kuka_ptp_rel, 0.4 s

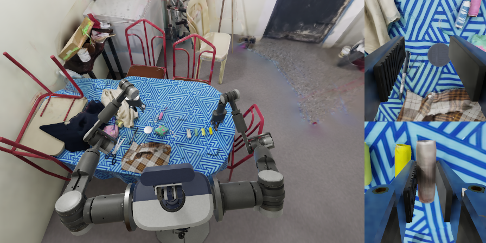R joints -49 73 72 -83 29 119 11, 530 -315 61, -1 2 -100, 12 -99 -2, 18. L joints -151 -90 140 -70 -41 105 -38, 637 207 194, 13 -3 -99, -21 -98 1, 43. Camera -100 -40 1322, 48 -3 -88, -9 -100 -2

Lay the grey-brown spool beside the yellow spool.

R: PTP_REL {A1 -2.69, A2 -0.58, A3 2.95, A4 -3.88, A5 -2.05, A6 1.79, A7 2.83}
R: GRIP(14.0)
L: GRIP(44.2)
